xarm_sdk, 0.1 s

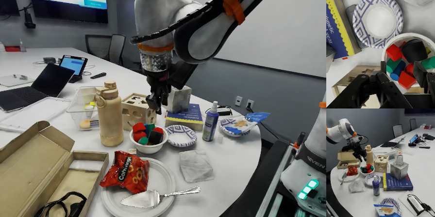R 448 185 194, 13 -30 -94, -30 89 -33, 46. Camera 75 565 446, 63 -65 -43, -70 -71 6
arm.set_servo_cartesian([448.4, 184.5, 193.8, -160.7, 1.6, -160.7])
arm.set_gripper_position(440)

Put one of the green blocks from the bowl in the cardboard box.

arm.set_servo_cartesian([455.8, 234.9, 173.3, -159.7, 3.2, -157.0])
